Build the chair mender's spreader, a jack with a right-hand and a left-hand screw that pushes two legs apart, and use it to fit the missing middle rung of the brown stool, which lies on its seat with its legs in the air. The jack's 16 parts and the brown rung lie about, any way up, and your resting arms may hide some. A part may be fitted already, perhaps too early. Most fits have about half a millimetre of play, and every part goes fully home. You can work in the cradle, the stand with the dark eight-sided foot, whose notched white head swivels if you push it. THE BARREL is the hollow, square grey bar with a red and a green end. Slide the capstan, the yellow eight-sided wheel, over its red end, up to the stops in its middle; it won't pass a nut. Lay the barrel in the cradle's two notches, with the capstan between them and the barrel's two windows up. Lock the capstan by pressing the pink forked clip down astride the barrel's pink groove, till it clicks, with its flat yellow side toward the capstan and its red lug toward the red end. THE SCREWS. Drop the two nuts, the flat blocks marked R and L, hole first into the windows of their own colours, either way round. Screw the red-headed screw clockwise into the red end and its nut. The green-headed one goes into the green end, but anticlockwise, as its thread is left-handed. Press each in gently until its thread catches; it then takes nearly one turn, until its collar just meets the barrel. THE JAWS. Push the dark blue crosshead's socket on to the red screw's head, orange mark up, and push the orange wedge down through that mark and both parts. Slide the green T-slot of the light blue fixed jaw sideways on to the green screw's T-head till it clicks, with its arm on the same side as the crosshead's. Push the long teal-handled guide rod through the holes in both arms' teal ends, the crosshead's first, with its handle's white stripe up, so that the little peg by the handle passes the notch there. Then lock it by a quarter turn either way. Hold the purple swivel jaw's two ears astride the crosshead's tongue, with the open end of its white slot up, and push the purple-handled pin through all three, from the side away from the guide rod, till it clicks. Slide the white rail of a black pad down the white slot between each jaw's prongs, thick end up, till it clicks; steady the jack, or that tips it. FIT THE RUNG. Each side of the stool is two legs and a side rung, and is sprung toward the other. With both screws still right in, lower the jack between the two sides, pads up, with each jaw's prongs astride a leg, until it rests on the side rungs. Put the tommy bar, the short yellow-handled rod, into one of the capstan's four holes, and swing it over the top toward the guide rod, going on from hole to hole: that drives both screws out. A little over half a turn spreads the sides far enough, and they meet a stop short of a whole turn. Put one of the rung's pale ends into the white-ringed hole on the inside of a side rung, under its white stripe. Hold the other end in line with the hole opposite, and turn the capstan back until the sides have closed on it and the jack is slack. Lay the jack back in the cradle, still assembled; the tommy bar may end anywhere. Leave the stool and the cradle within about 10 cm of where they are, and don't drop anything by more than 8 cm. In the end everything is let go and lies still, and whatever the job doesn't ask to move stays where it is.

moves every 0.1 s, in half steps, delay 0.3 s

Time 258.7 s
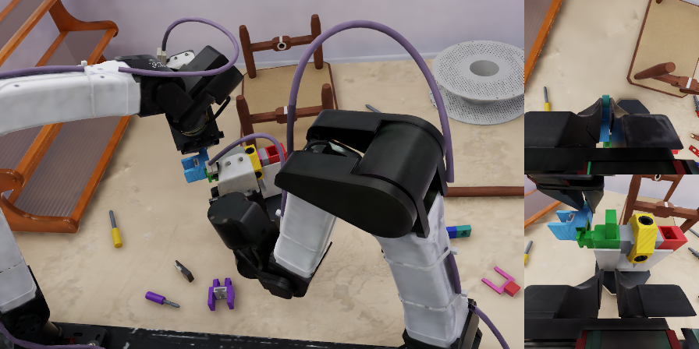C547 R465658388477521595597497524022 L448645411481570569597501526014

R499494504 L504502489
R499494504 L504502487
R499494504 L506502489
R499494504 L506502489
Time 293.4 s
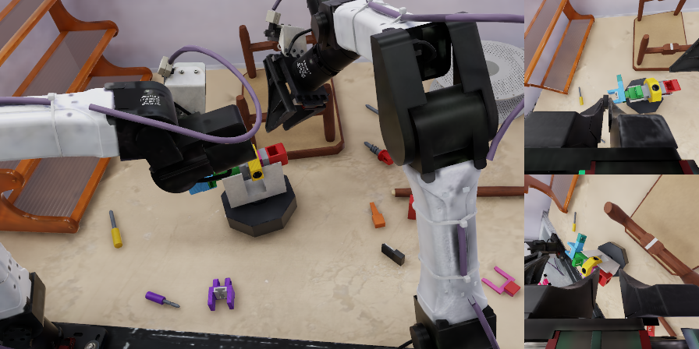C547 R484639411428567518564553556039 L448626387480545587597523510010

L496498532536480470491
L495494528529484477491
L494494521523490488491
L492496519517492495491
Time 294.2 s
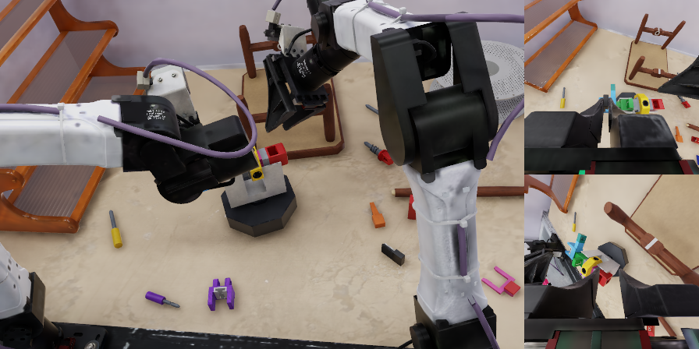C547 R484639411428567519564553556039 L449627391479534591597498523010

L497498504
hold
hold
hold
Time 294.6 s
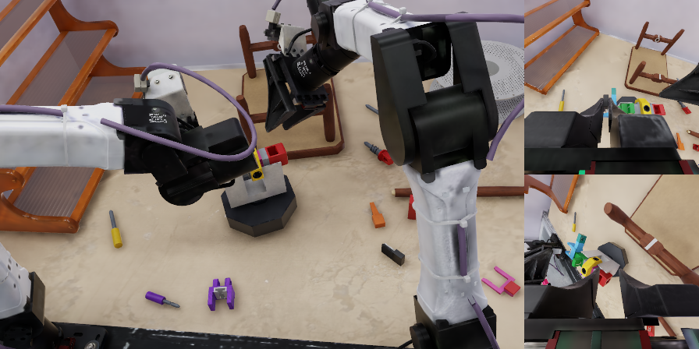C547 R484639411428567519563553556039 L448627392477530593597497525010

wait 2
L502508498
L504514499
L505520497
L505524497500502502491
L505522497
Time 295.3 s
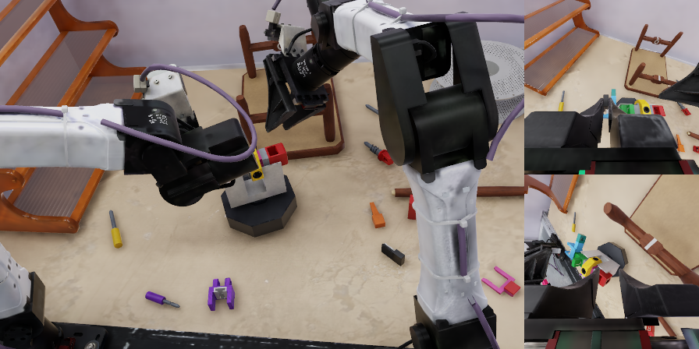C547 R484639411428567519564553556039 L448627393477529593597496525010

L507524497
L507524497
L507522497
L505520497
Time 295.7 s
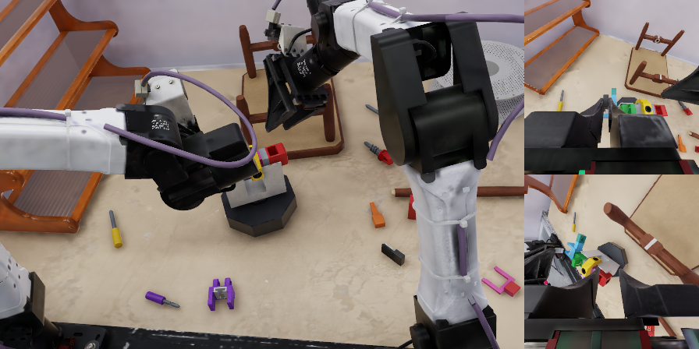C547 R484639411428567519564553556039 L448629393477529593597496525010

L504516499
L504514499
L504514499
L504514499
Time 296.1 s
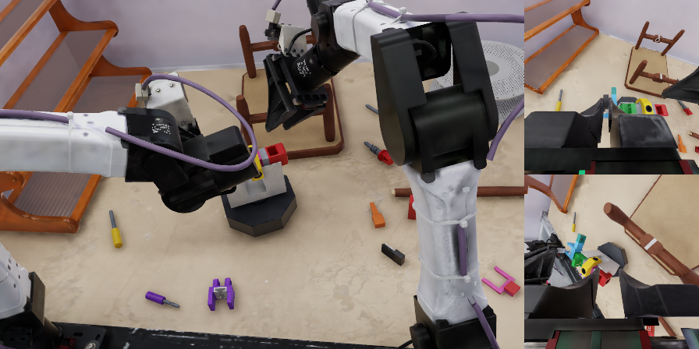C547 R484639411428567519564553556039 L448630393477529593597495525010

L504514499
L502512498
L502510498
L500506498
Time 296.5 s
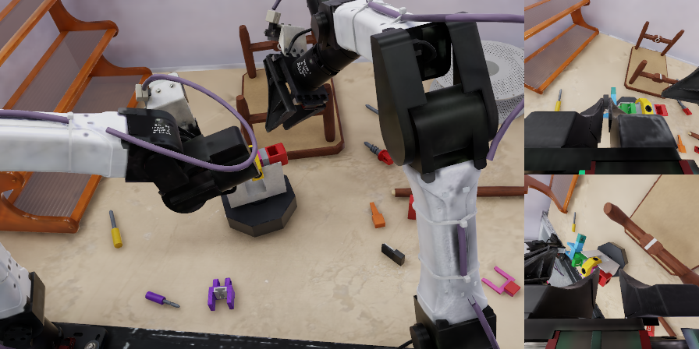C547 R484639411428567519564553556039 L448630393477529593597495525010

hold
hold
hold
hold
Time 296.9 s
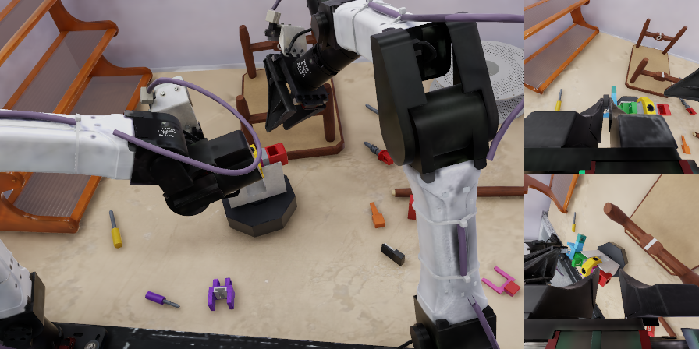C547 R484639411428567519564553556039 L448632393477529593597497525010

hold
hold
L500500500
L502502498
L502504498
L502506498
L502506498
L500504500
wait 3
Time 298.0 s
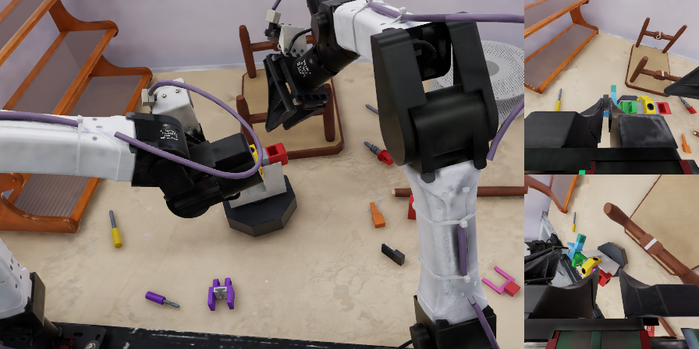C547 R484639411428567519564553556039 L449632392477529593597497525010

hold
L498500502
L495500503500498500491
L495500503
L497498504
L499498504
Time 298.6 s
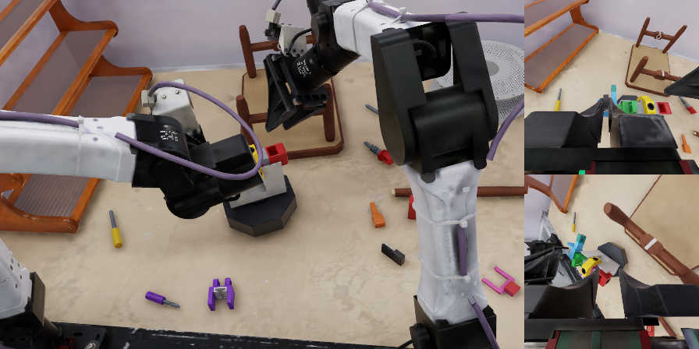C547 R484639411428567519564553556039 L449632392477529593597497525010

L499498504
L499498504
hold
L500500502
L500502502
L500504502
L500506500
L500508502
L498510502
L498510500
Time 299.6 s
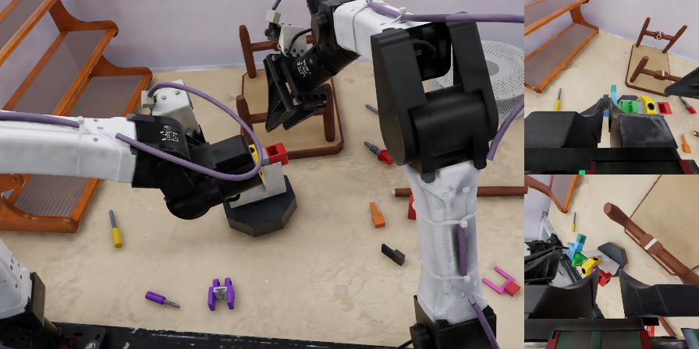C547 R484639411428567519564553556039 L449633392477529593597496525010

L498512500
L498510502
L498508500
L498506500
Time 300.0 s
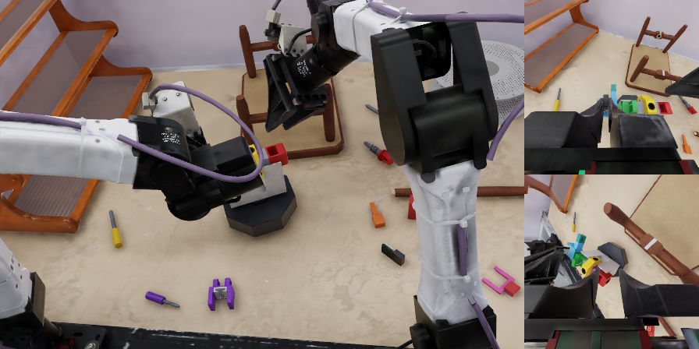C547 R484639411428567519564553556039 L449633392477528593597496525010

L498504500
L498504500
L498504502
L498504500
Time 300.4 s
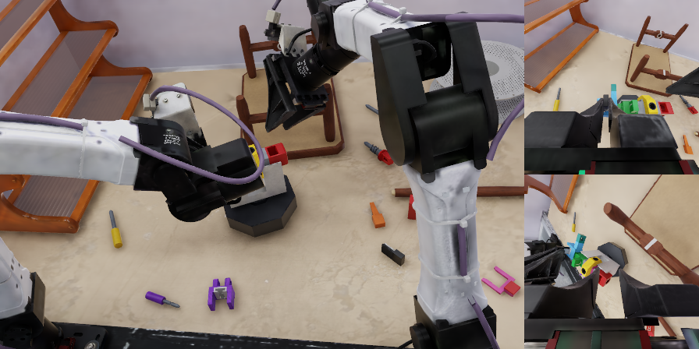C547 R484639411428567519564553556039 L449634392477528593597497525010

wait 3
L500504498
L503506496
L503508496
L505508497
L505508497
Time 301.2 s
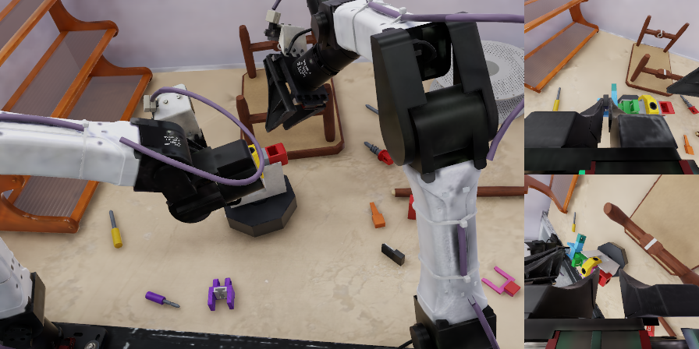C547 R484639411428567519564553556039 L449635392477528593597497525010

L505508497
L505510497502500498491
L505510495
L505506497
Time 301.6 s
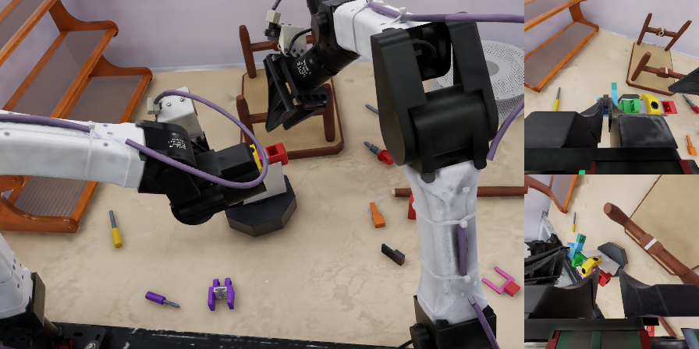C547 R484639411428567519564553556039 L449636392476528593597498525010

L503502496
hold
L503500496
hold
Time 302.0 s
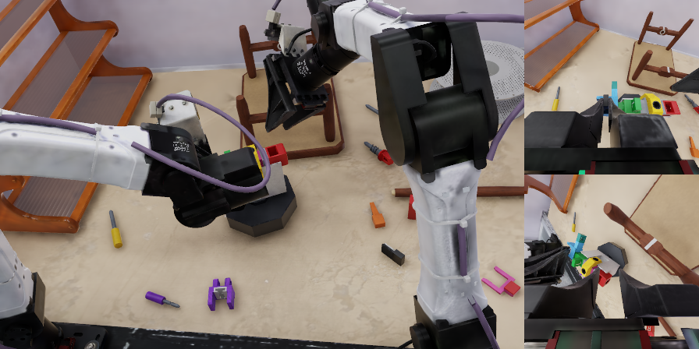C547 R484639411428567519564553556039 L449637392476528593597498526010

L502500498500500498518
L502500498500500498518
L502500498500500498516
hold
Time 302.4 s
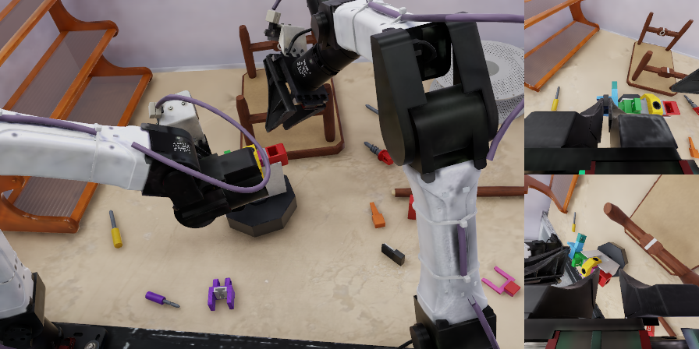C547 R484639411428567519564553556039 L449637392476528593597498526010

hold
hold
hold
hold
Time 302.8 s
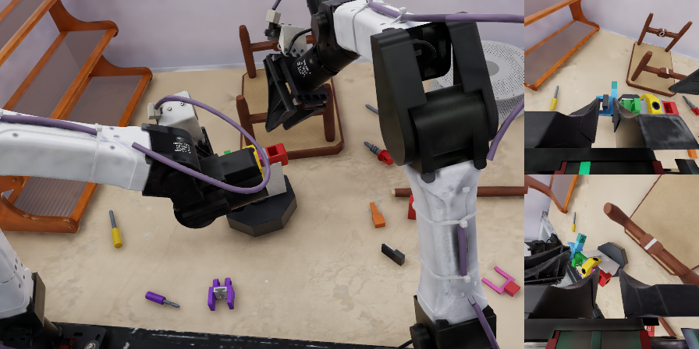C547 R484639411428567519564553556039 L449637392476528593596496526026

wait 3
L498482502
L495464505
L495448507
L496430509
L480426519488492490500
L461430525477484482500
L442454530464478475500
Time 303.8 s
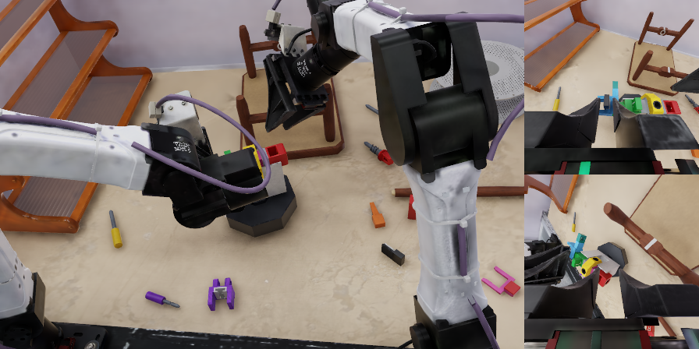C547 R484639411428567519564553556039 L449636392475528593597499526026

L432480526454478471500
R502478480510498492535 L441502513453484469500
R501458460521496484535 L454510506454490465500
R502452454524496482526 L474508499463496469500
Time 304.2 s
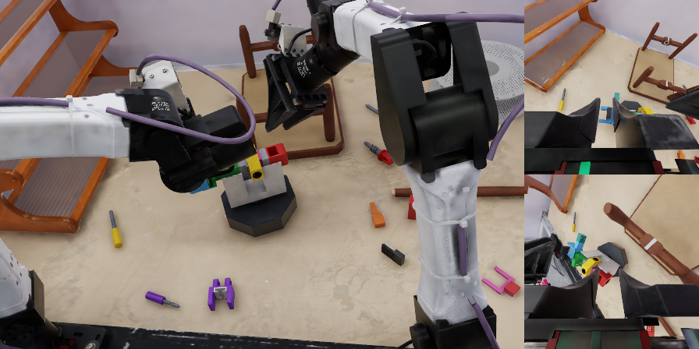C547 R484639411428567519564553556039 L444628397469536588594495534026

R492450442533492476500 L480512498464498465500
R488462441538490470500 L478518498463498461500
R485492440539490464500 L475524502462496452500
R481504446544490461500 L477522502463498446500
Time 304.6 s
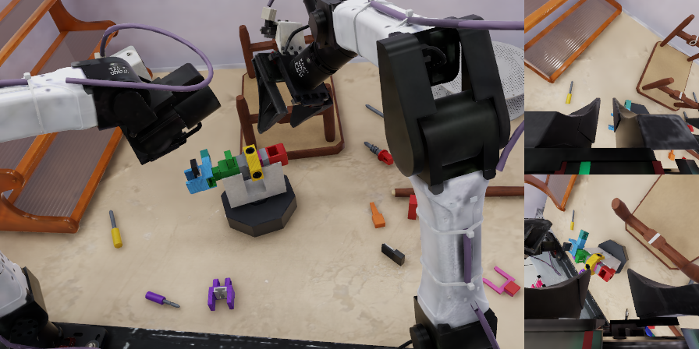C547 R484634407431569524566545560074 L434630400466555577589492545026

R481506458550492462500 L491516502468502441500
R481506468552494463500 L501512504473506436500
R482506476554494463500 L509506506480510433500
R481506482556496463500 L513500508486514430500
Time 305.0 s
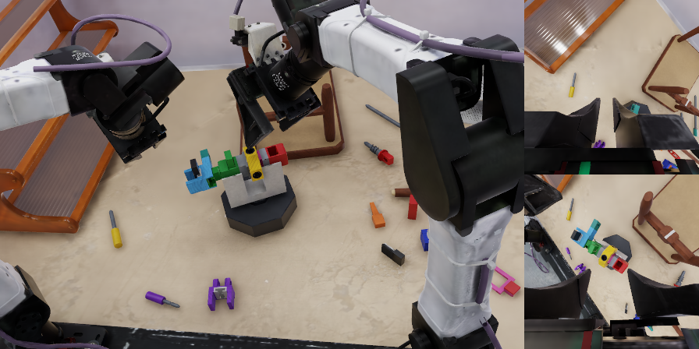C547 R479630395440574531566525570074 L426634401471572563583486554026

R481510484556496461500 L516492511495518430500
R482508487556498461500 L519486516503522427500
R481506492557498464500 L521482518511524429500
R483504495557498464500 L521478520519528428500
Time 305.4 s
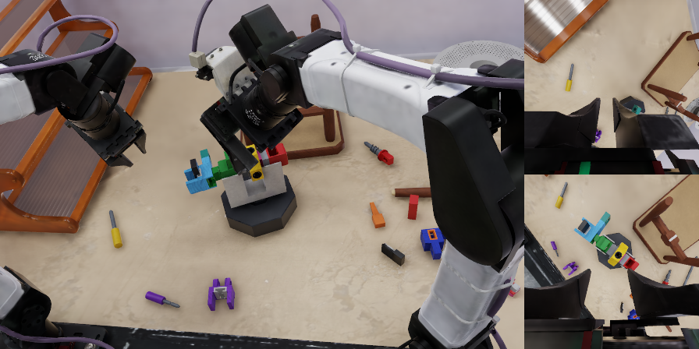C547 R474632387449575542563499578074 L420638401488584552575474560026

R484502497559500466500 L531470520522526445500
R484500499559500466500 L537462519522524459500
R484498501559500466500 L543456518521522473500
R483496505559500466500 L538460517518520479500
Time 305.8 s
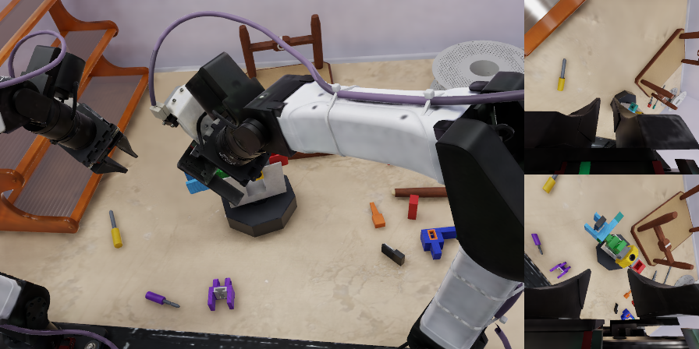C547 R468635381458572555554471579074 L416641401511586550566456561026

R482500507559500466500 L530464514517516485500
R482510507557500464500 L526468513515514486500
R484516507556502461500 L522470512514510488500
R482512509556502463500 L515476509512506490500
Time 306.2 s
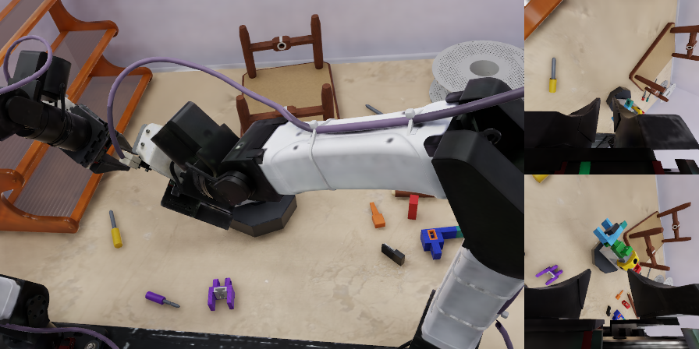C547 R463636377464563569544446572074 L418640402521583552564448557026

R484506511557500466500 L509486506507504495500
R486504512557500466500 L504496503
R487502514557500466500 L500504500
R483498515557500466500 L498506500
